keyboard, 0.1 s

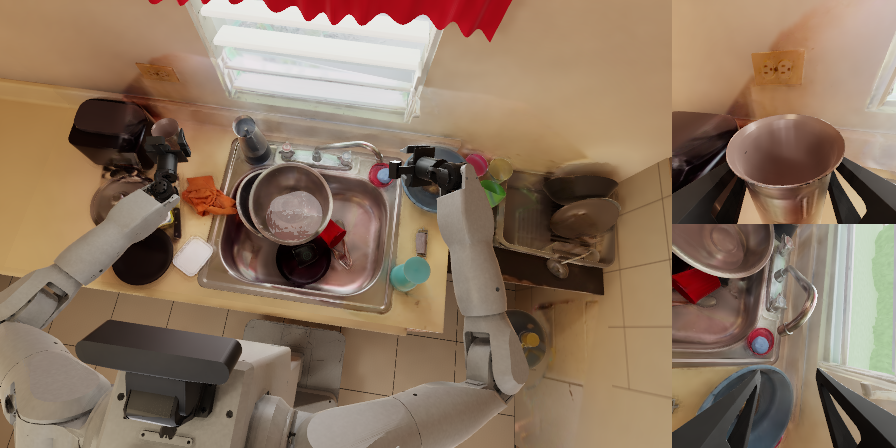R 193 923 454, -43 74 52, 1 -58 82, 63. L -526 1000 595, -9 6 99, 100 5 8, 72. Camera 1304, 0 96 28, 100 0 0

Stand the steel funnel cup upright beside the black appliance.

R> x1 L> a8 f7 w8 q1 x17
